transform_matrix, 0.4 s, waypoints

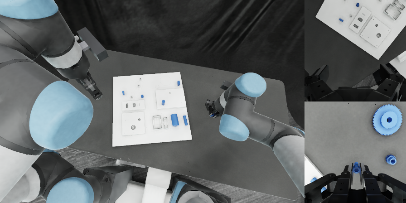R 403 -217 80, 0 1 -100, -34 -94 -1, 11. L 333 261 323, 0 2 -100, -64 -77 -2, 85. Camera 143 26 758, 37 7 -93, 18 -98 0
right matrix: 0.941 -0.338 0.001 0.403 -0.338 -0.941 0.009 -0.217 -0.002 -0.009 -1.000 0.080; gripper: 0.011
left matrix: 0.771 -0.637 0.004 0.333 -0.637 -0.771 0.018 0.261 -0.009 -0.016 -1.000 0.323; gripper: 0.085

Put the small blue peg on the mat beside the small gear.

right matrix: 0.941 -0.338 -0.002 0.297 -0.338 -0.941 0.007 -0.289 -0.004 -0.006 -1.000 0.049; gripper: 0.000
left matrix: 0.771 -0.637 0.003 0.333 -0.637 -0.771 0.018 0.261 -0.009 -0.016 -1.000 0.323
